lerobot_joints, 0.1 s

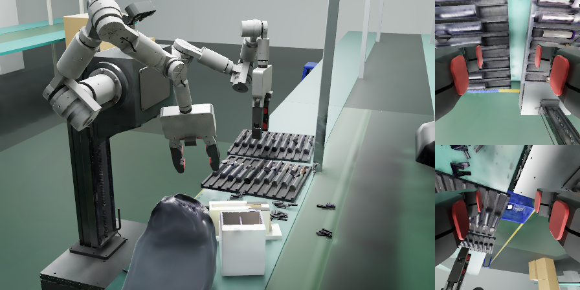R joints 48 86 -33 -106 -25 -35 -47, 273 -44 127, -5 46 -88, -96 -27 -9, 106. L joints -149 -62 125 -111 -73 133 -65, 386 419 125, 0 -3 -100, -2 -100 3, 106. Camera 935 -1681 852, -32 88 -34, 94 34 0
{"right_j1.pos": 48.1, "right_j2.pos": 85.9, "right_j3.pos": -32.9, "right_j4.pos": -106.1, "right_j5.pos": -25.1, "right_j6.pos": -34.7, "right_j7.pos": -46.9, "right_grip.pos": 100, "left_j1.pos": -149.3, "left_j2.pos": -62.4, "left_j3.pos": 125.0, "left_j4.pos": -110.8, "left_j5.pos": -73.2, "left_j6.pos": 132.5, "left_j7.pos": -65.0, "left_grip.pos": 100}

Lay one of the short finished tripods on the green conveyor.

{"right_j1.pos": 45.3, "right_j2.pos": 91.3, "right_j3.pos": -36.5, "right_j4.pos": -106.6, "right_j5.pos": -21.1, "right_j6.pos": -24.7, "right_j7.pos": -43.8, "right_grip.pos": 100, "left_j1.pos": -149.3, "left_j2.pos": -62.4, "left_j3.pos": 125.0, "left_j4.pos": -110.8, "left_j5.pos": -73.2, "left_j6.pos": 132.5, "left_j7.pos": -65.0, "left_grip.pos": 100}
